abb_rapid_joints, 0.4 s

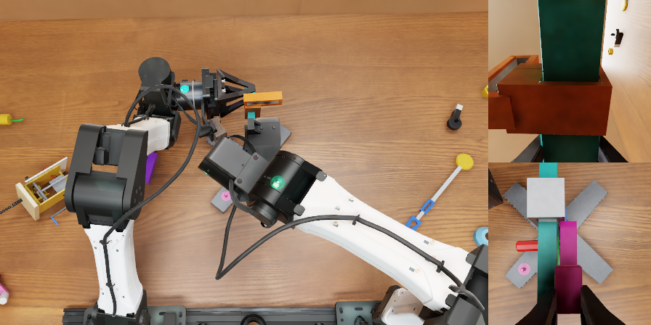R joints 54 93 83 -66 23 50, 260 -6 205, 48 -3 -88, 3 -100 5, 17. L joints -8 127 69 58 79 91, 434 16 177, 4 -100 1, 0 -1 -100, 30. Camera 21 36 913, 34 -1 -94, -2 -100 0
T_ROB_R: MoveAbsJ [54.2,93.0,83.5,-65.9,23.4,50.4], vmax, fine, tool0;
T_ROB_R: g_MoveTo 17.0;
T_ROB_L: MoveAbsJ [-8.4,127.2,68.8,58.2,79.4,90.8], vmax, fine, tool0;
T_ROB_L: g_MoveTo 29.8;

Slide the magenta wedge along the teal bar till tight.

T_ROB_R: MoveAbsJ [56.6,93.2,85.4,-66.3,23.9,51.9], vmax, fine, tool0;
T_ROB_R: g_MoveTo 0.0;
T_ROB_L: MoveAbsJ [-8.6,127.4,69.1,58.0,80.1,91.0], vmax, fine, tool0;
T_ROB_L: g_MoveTo 0.0;
